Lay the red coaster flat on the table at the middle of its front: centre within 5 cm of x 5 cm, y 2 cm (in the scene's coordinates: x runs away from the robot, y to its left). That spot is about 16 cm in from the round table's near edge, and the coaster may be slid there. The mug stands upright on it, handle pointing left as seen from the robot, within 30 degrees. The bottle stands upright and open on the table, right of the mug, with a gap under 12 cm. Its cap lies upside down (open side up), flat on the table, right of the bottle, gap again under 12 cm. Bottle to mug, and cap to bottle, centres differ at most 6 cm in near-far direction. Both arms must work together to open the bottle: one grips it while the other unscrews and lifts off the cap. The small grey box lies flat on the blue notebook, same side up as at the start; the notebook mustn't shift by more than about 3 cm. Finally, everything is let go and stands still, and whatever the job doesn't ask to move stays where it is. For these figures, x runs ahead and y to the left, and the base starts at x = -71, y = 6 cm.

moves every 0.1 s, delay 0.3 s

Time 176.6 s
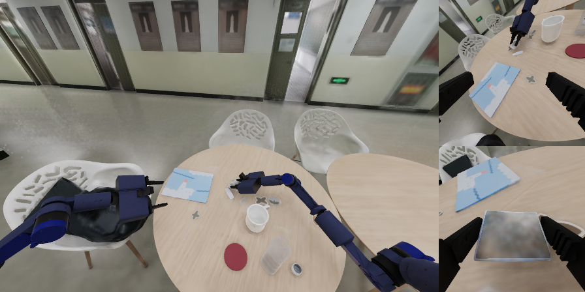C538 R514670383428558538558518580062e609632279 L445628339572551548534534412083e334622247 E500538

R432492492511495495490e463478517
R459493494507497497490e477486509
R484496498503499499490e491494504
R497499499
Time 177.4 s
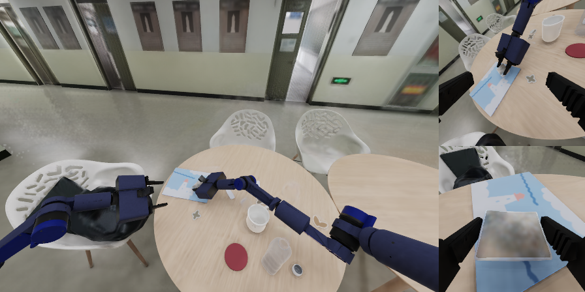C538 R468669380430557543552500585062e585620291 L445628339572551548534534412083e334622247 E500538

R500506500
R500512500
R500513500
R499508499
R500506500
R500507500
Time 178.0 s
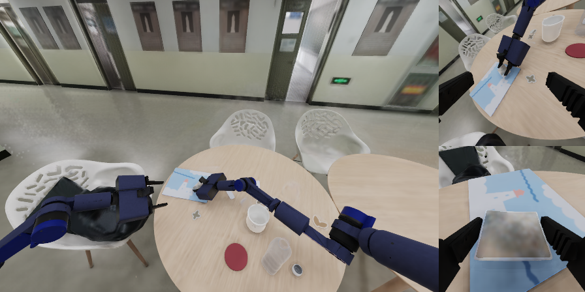C538 R469672380430557543552499586062e584620291 L444628339572551548534534412083e334622247 E500538

R499506499
R499504499
R500502500500500500521
R500500500500500500521
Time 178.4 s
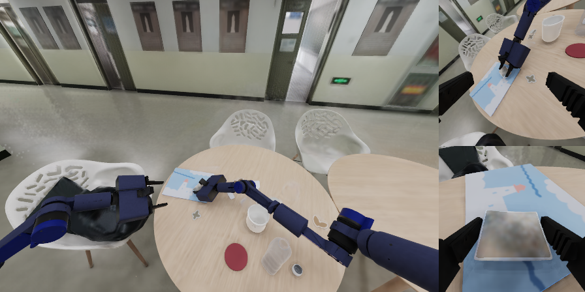C538 R468675380430557543552499586062e583621290 L444628339572551548534534412083e334622247 E500538

R500500500500500500516
hold
hold
hold
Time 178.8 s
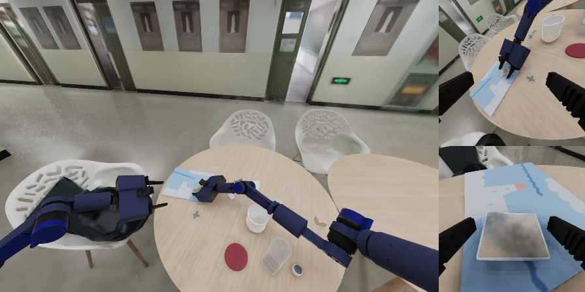C538 R468675380430557543552499586081e583621290 L445628339572551548534534412083e334622247 E500538

hold
R500494500
R500488500
R500486500
R501487500
R501486500
R500486500
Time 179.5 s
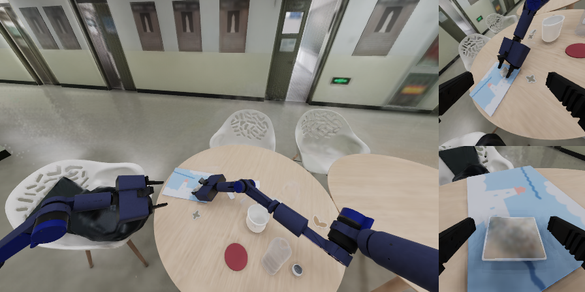C538 R468673380430557543552500585082e583620290 L445628339572551548534534412083e334622247 E500538

R500493501
hold
hold
hold
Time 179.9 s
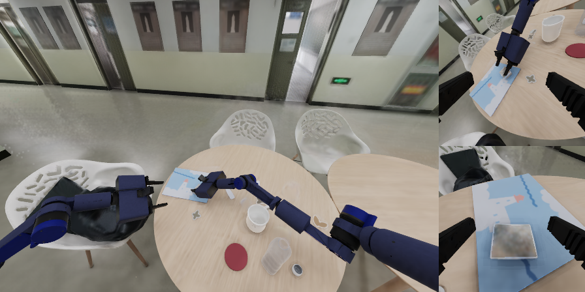C538 R468667380430557543552500585082e585619292 L445628339572551548534534412083e334622247 E500538

R502498498500499499500e502498502
R505490495499495496500e507492508
R510482490498490492500e512483515
R517475485498487488500e516476520
R525472481498486485500e519472521
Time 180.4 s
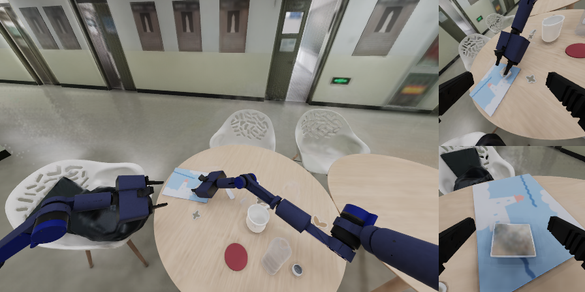C538 R469666379430559541550499586082e586618293 L445628339572551548534534412083e334622247 E500538

R531472477498485483500e521469521
R536474476498486483500e521468519
R537478479498488484500e519471516
R533483483498491487500e515476512
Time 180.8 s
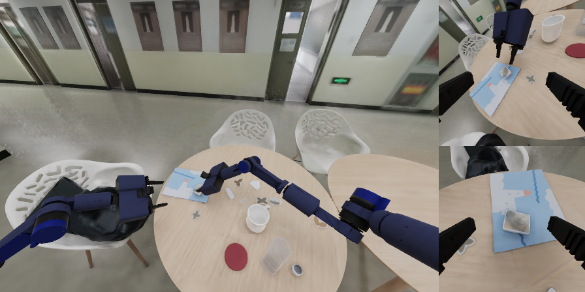C538 R477656371436573525532495595082e593608300 L444628339572551548534534412083e334622247 E500538

R521489489499495492500e509485507
R508495497500498497500e504494502
hold
hold
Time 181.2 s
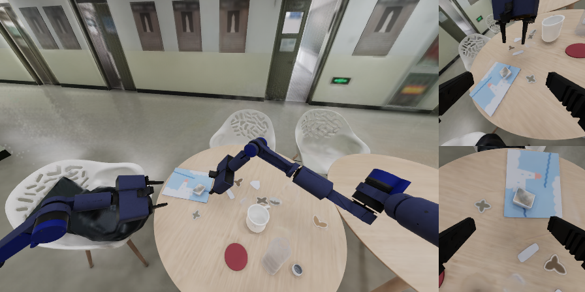C538 R491647363450586514515493599082e600597307 L444628339572551548534534412083e334622247 E500538

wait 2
R509503495500498497500e503497501
R532508484498493488500e511490503
R561512473496487478500e518481506
R581509467494484472500e524475507
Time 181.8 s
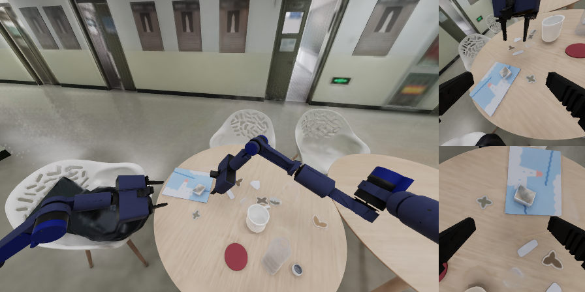C538 R492646362452587513513493599082e601595307 L444628339572551548534534412083e334622247 E500538

R590503467493485471500e526474506
R580497473493488476500e523477504
R554495484495493484500e515485502
R521497494498497494500e505494501
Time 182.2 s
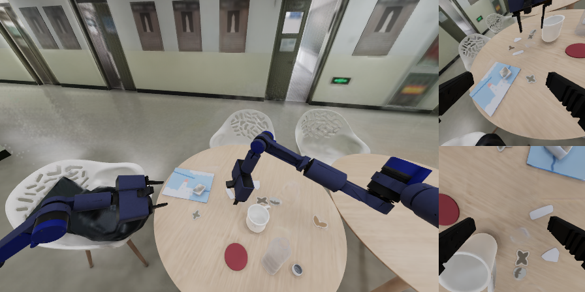C538 R520650350482598499492499600082e608588309 L444628339572551548534534412083e334622247 E500538

R503500499
hold
hold
hold
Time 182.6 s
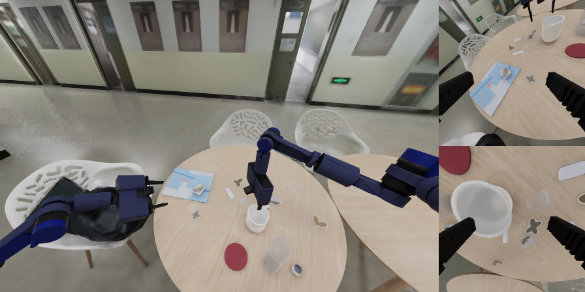C538 R538649344501600492483508598082e614582310 L444628339572551548534534412083e334622247 E500538

R501505498500500500482
R501510497500500500482
R500512497500500500472
R500512497500501500478
R501511498500501500481
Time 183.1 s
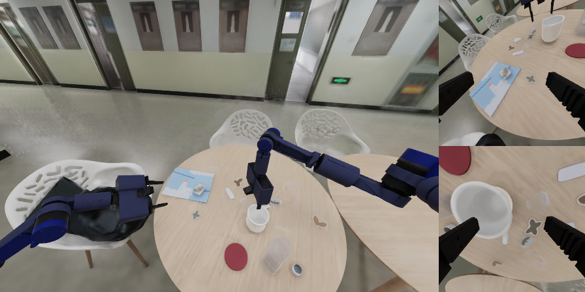C538 R538650343501600493483507598071e614583310 L444628339572551548534534412083e334622247 E500538

R501512498500500500489
R500512499500500500494
R500512499
R500512499
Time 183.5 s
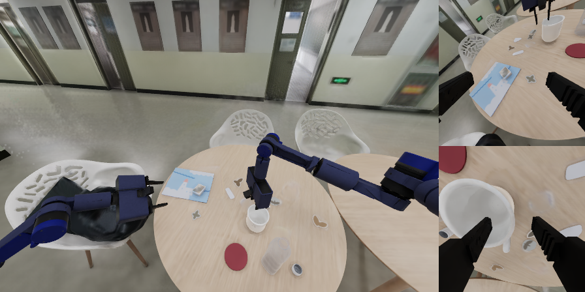C538 R538655342501600493483507598043e615585309 L444628339572551548534534412083e334622247 E500538

R500512500
R500507500
R500505500
R500506500
